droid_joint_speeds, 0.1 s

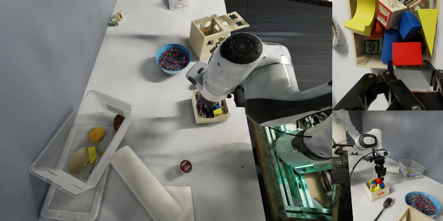R joints -5 -13 -8 -151 -18 142 -5, 117 416 88, 18 3 -98, -98 -13 -18, 47. Camera -180 526 627, 45 5 -89, 6 -100 -2

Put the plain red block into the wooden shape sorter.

[0.03, -0.01, -0.04, -0.01, -0.02, 0.00, 0.01, 0.46]
